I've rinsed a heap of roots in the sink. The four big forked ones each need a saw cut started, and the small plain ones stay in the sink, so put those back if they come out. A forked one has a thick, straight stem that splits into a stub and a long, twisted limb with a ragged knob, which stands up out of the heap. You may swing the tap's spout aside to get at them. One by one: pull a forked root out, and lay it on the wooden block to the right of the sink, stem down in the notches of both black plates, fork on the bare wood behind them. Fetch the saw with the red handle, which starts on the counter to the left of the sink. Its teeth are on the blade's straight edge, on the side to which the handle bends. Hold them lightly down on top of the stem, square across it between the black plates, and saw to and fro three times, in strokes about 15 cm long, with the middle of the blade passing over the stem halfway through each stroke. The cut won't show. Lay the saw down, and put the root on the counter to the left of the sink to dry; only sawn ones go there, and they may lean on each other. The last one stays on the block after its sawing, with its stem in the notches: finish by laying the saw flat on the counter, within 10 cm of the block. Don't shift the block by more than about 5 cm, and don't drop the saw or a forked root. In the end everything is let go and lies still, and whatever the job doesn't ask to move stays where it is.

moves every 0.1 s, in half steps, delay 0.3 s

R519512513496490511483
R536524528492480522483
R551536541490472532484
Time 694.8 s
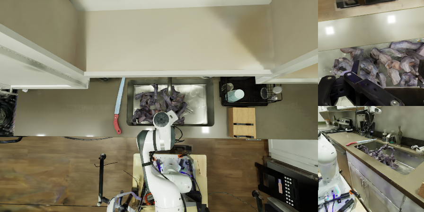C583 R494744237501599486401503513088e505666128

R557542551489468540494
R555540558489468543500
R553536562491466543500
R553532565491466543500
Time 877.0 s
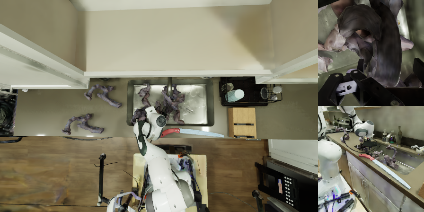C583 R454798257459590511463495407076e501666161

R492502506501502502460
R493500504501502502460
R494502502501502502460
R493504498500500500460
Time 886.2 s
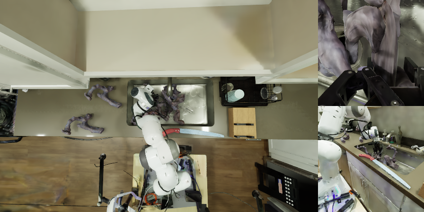C583 R473820297534594500407533484056e489693203

R446350487
R442364464496506514500
R444388447493512526500
R456426430492518538500
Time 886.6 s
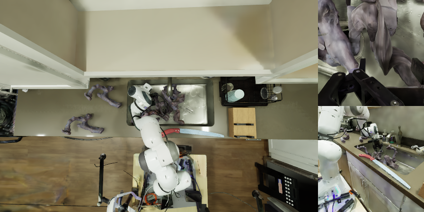C583 R469809299534594502407534486071e489690200

R466452417491520543500
R472468409491520546500
R472474409494520549500
R469474409494520549500
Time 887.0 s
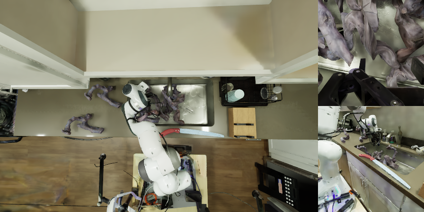C583 R460791295522598500403522494071e490682192

R469470409494522549500
R469468409492522548500
R469468409492522548500
R469468412491522549500
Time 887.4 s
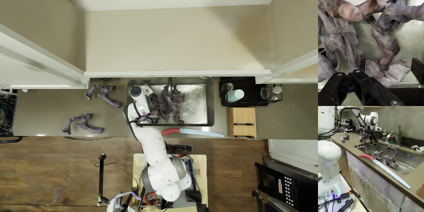C583 R454787285498600496400498506071e495676183

R469468412491522549500
R470468416490522547500
R474470421490520544500
R482478437494514533500
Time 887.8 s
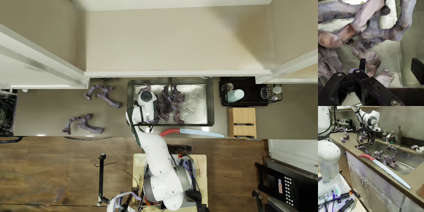C583 R449782274473596493405475520071e499671174

R482496453496508524500
R481512464499504514500
R478522474499502511500
R478524479500502510500
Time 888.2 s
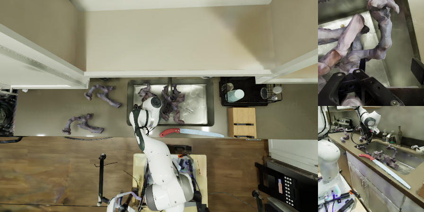C583 R444778265454588491414459531071e501668167

R482522484501502507500
R483520488501502507500
R482520491501500507500
R482520491501500507500
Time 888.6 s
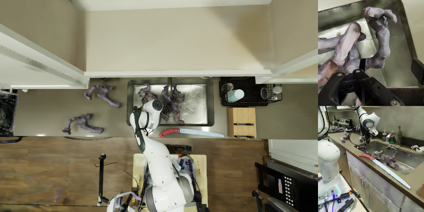C583 R442780262450586491417456534071e501667165

R481522492501500507500
R485518494501500507500
R489514496
R490510498
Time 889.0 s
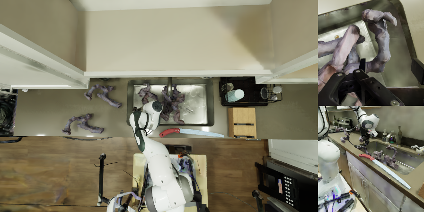C583 R440782261449586491418455535071e501667165

R493508498
R493508498
R496508498
R496506498
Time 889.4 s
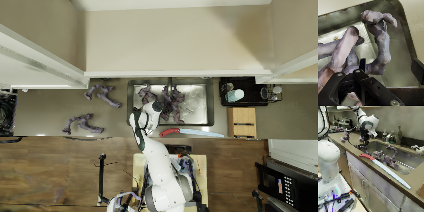C583 R439783260448585491418454535071e501668166

hold
hold
hold
hold
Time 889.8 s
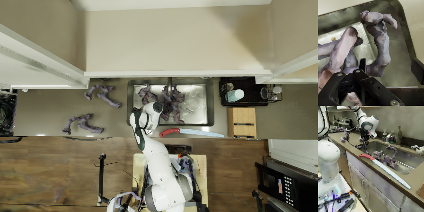C583 R439784260447584491419452534071e501668166

hold
R487524500
R472550497
R472552497
R468560495
R465558495
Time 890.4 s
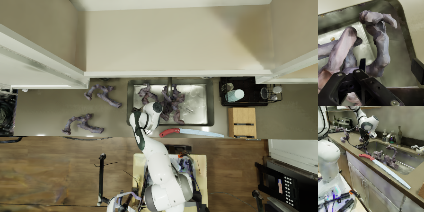C583 R438785260446584492419452534071e500668167

R466550497
R469542497
R480524501
R487510503
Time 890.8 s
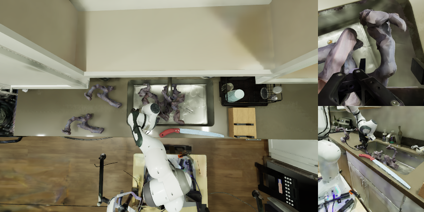C583 R433793259447584492419452534071e498670172

R491500505501500502460
R492496506501500502460
R491496505501500502460
R493496504501500502460
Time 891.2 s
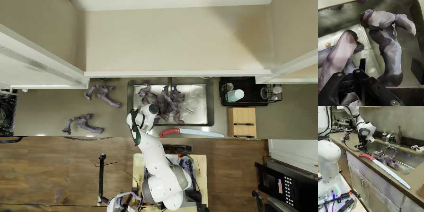C583 R431798258447584491419453535070e497671175

R495496504500500503460
R498498504498500501461
R501498504498500501471
R501500502498500501473
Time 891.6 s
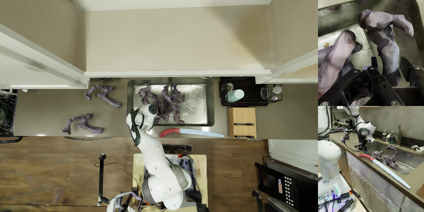C583 R430798258447584492419452534035e497671175

R502500499497500500473
R502500499497500500473
hold
hold
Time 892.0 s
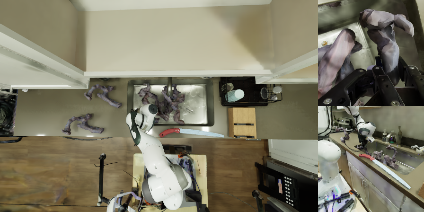C583 R430797259446584492419452533028e497671175

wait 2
R501484504
R502468512
R501446520
R499428524
